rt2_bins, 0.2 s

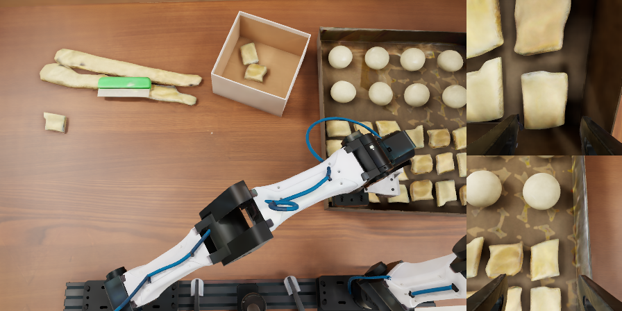R 315 -528 124, 64 -1 -77, -2 -100 0, 51. L 215 -216 59, -2 -12 -99, -100 3 1, 44. Camera 38 27 919, 29 0 -96, -2 -100 -1

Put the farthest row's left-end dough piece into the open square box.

0 128 128 128 128 128 128 113 131 135 140 126 127 136 135
